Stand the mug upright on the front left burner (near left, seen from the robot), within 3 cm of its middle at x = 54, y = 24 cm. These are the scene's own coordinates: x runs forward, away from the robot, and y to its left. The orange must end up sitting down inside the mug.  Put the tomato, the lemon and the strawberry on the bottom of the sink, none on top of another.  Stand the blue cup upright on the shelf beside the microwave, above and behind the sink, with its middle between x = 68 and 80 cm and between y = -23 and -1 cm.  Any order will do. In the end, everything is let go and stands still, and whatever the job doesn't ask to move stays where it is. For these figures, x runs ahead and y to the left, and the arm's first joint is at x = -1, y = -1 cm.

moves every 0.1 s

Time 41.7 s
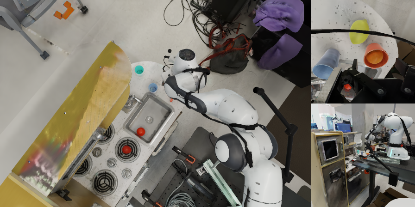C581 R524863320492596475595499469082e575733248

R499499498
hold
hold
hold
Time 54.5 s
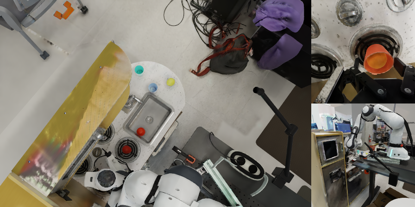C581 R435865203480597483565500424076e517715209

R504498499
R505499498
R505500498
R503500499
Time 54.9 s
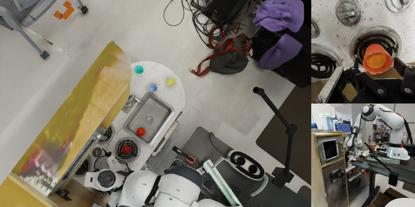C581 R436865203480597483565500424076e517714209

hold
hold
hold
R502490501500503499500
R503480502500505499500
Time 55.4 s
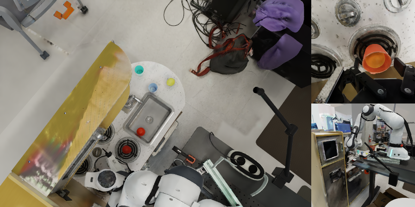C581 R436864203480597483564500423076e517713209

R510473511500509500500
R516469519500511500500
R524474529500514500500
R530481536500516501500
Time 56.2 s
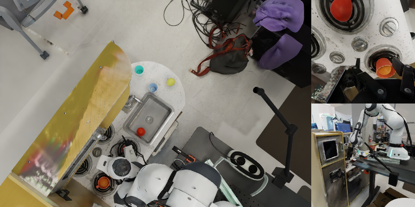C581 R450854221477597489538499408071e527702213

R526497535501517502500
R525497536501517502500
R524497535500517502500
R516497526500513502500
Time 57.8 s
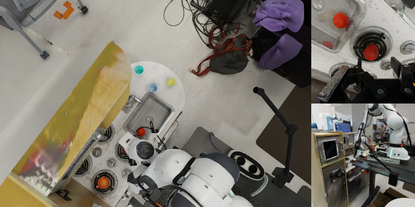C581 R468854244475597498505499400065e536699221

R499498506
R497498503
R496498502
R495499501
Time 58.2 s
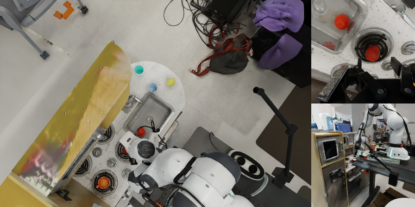C581 R469854245475597499504499400065e536699221

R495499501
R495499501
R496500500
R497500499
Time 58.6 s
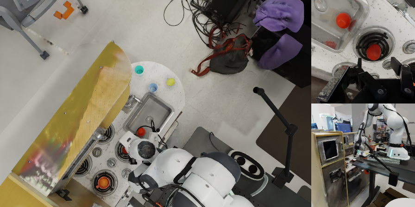C581 R468854246474596500504501400065e536699221

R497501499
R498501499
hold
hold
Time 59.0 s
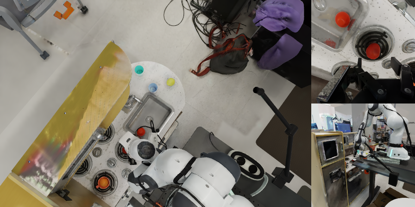C581 R468853245473596499504500400065e536699221

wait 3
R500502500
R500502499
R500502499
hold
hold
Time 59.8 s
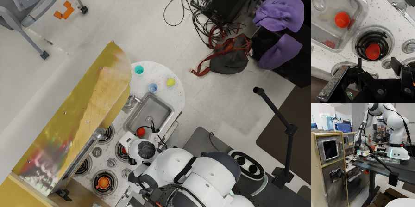C581 R468854245473596499503500400065e536700221

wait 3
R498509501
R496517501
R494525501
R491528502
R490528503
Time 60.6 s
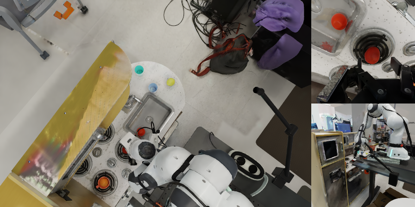C581 R468859244473596498502499400065e535704223

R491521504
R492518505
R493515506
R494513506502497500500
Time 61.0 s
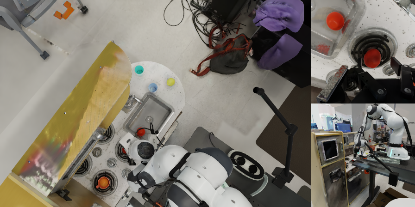C581 R466864243472596498502498400065e533709224

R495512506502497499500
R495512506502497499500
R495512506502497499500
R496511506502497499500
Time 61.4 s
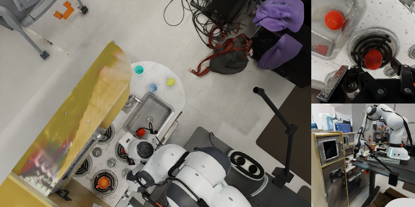C581 R465866244472596498502498400065e533711225

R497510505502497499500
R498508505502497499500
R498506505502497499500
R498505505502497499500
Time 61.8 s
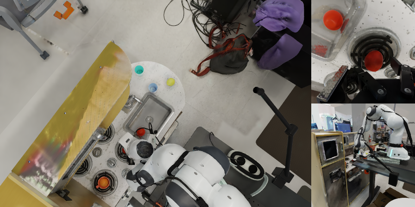C581 R465867244472596497502498400065e532712226

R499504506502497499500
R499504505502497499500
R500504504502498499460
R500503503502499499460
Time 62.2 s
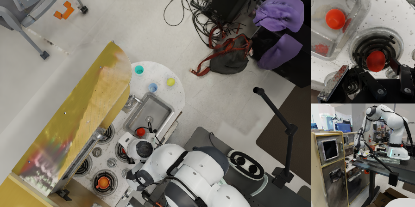C581 R464868245472596498504499400057e532713225

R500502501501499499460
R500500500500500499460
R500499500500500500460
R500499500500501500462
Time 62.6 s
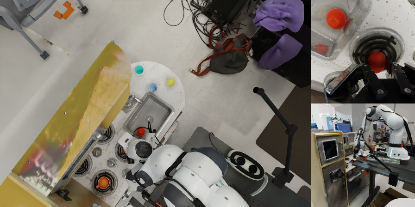C581 R464868245473596499505500400038e531713225

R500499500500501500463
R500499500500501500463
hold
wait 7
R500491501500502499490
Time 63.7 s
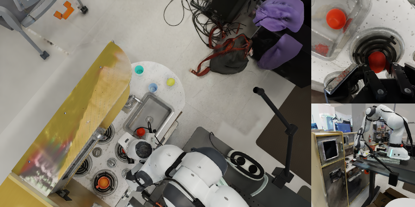C581 R464868245473596499504500400038e531713224

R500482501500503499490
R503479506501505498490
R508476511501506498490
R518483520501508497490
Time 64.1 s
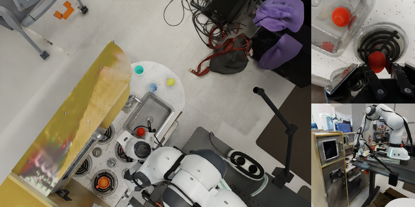C581 R463865248473596502499502400038e530711223

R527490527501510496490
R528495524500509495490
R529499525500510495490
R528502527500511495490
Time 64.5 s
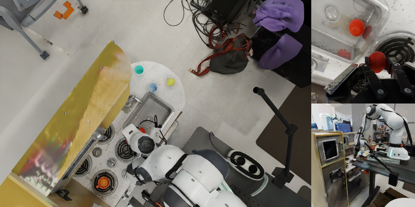C581 R470864258476597508489506401038e531709222

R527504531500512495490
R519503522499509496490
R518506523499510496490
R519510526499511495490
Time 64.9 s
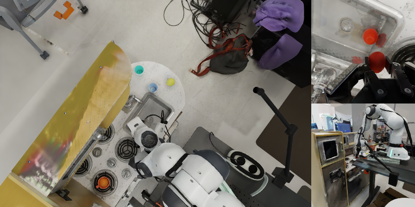C581 R477865268480597513479508403038e530710222

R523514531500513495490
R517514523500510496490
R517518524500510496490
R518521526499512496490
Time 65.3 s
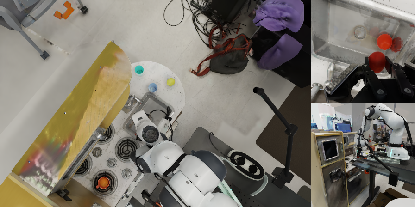C581 R482866277485597517469512406038e528712222

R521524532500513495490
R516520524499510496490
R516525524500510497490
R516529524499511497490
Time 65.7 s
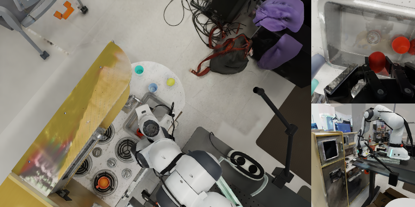C581 R487869285490597521460515410038e526716221

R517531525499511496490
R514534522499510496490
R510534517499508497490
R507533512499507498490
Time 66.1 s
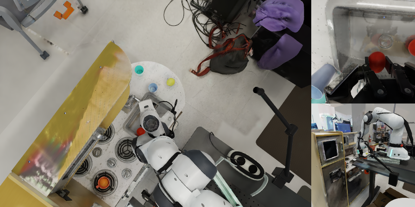C581 R491876294495597523451518415038e524725222

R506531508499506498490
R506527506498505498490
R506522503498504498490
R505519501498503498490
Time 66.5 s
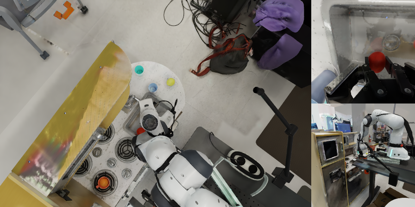C581 R491881296497597525448520417038e522731222

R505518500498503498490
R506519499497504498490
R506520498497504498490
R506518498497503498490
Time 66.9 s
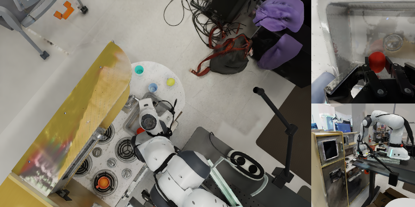C581 R491883297498597525446520418038e521734221

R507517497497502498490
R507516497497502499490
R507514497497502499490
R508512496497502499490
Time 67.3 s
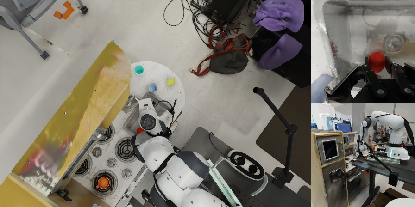C581 R490885298498597526446521418038e521735221

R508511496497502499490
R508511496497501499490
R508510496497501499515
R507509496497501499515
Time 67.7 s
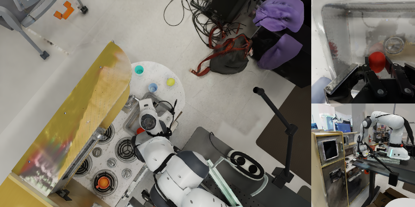C581 R492886297499597525446520419040e521736221

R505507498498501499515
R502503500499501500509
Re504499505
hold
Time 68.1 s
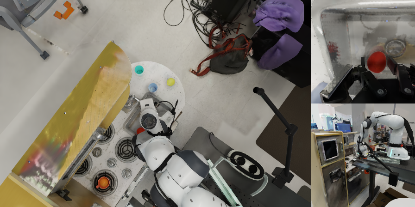C581 R493888297500597524445520419053e521737221

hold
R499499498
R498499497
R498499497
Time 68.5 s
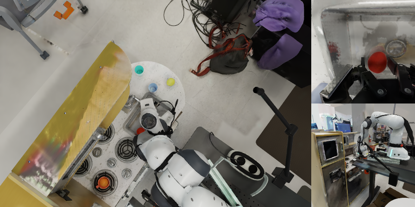C581 R493888297500597523445520419053e522737222

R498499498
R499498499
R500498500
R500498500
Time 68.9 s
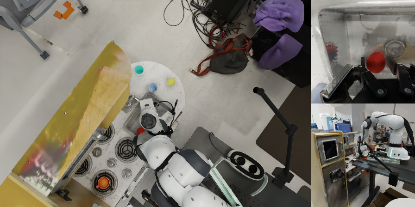C581 R492888297500597523445519419053e522737222

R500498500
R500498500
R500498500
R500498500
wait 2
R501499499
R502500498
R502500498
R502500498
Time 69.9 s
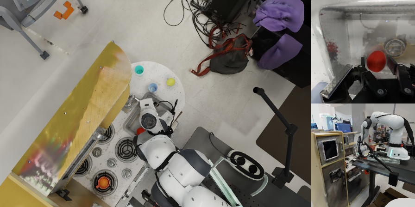C581 R492888297499597523445519419053e522737222

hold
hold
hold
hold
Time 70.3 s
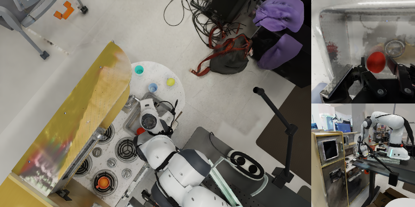C581 R492888296500597523445519419053e522737222

hold
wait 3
R500488499499497500500
R500477498498495499500
R505459500496490499500
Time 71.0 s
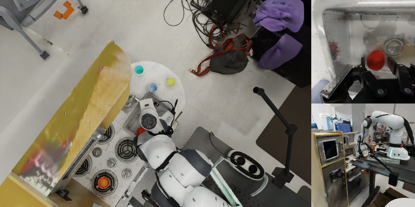C581 R492885297499597523447519418053e523733223

R512445502494486498500
R523447509492484497505
R533455514491484497505
R538464518491484497500
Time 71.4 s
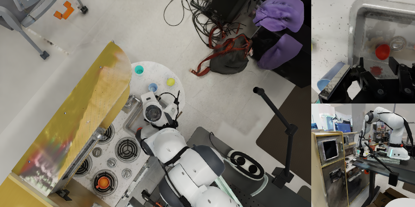C581 R497871301498598519459516410058e530721227

R529479511493488498500
R527487515494487498506
R524492519494486497506
R525493526493484497505
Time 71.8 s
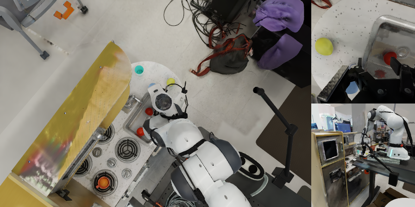C581 R506865307498599513472512405064e540715232

R520494526494487498500
R518493533494487498505
R517493538494487498505
R516492543493486498500
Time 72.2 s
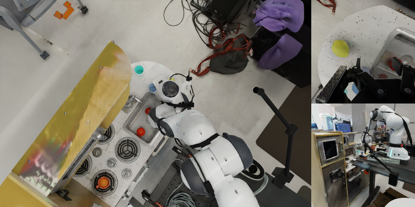C581 R514861315499600508484508402069e547715236

R511496537495488499500
R509500537495489499505
R507505534496490499505
R504508532496491499500
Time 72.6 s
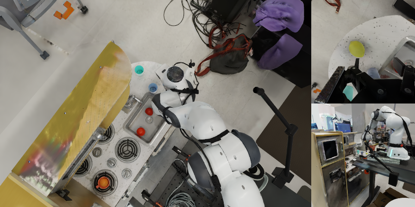C581 R518857324499600504494504400074e552716239

R503510529497492499500
R502511526497494499500
R500512520498495500500
R499512517498496500500
